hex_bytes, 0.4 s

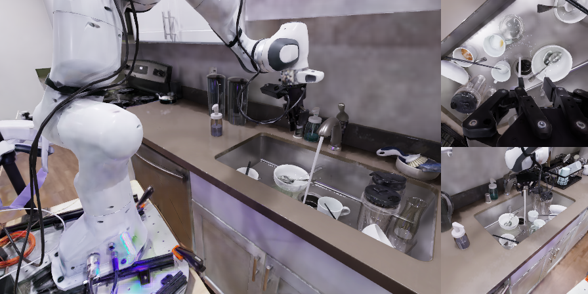R 274 308 727, 15 99 -6, -21 9 97, 36. Camera 468, 0 46 89, 100 1 0

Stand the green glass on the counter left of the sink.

914838A0A8448EE886972
